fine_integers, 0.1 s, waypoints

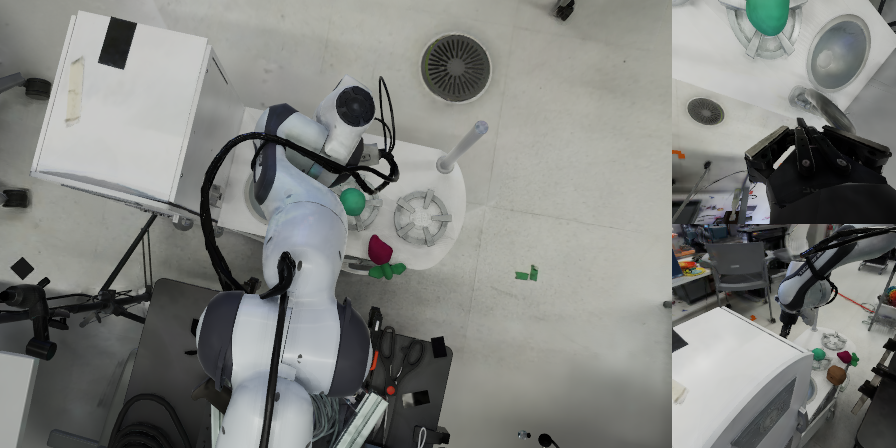R 719 113 121, 6 23 -97, -50 85 17, 0. Camera 434 -4 1351, 8 2 -100, 28 -96 0
71877,11270,12056,-7766,29049,3147,0

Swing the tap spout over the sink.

67756,11122,12056,-7786,28995,3083,27
